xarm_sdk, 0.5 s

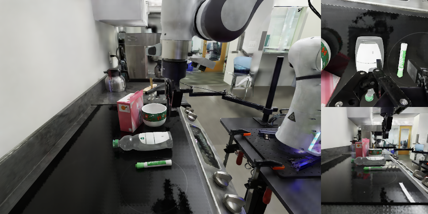R 518 35 180, 3 -1 -100, -12 99 -2, 48. Camera 573 511 403, -3 -91 -40, -100 4 0
arm.set_servo_cartesian([518.3, 35.1, 180.1, -179.1, 1.4, -173.1])
arm.set_gripper_position(464)

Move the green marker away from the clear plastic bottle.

arm.set_servo_cartesian([566.4, 88.6, 136.1, -179.9, 0.2, -172.8])
arm.set_gripper_position(472)
